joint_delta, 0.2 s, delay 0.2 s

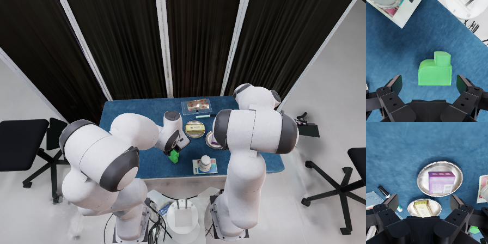R joints 82 10 -102 -145 50 128 3, 430 -322 143, 12 43 -89, -97 26 0, 82. L joints 11 -6 -49 -158 -12 152 67, 306 18 91, -3 0 -100, -65 76 2, 85. Camera -180 -20 1102, 56 -1 -83, -4 -100 -1

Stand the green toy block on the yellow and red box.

R500500500500500500500499 L482468508468460524542500
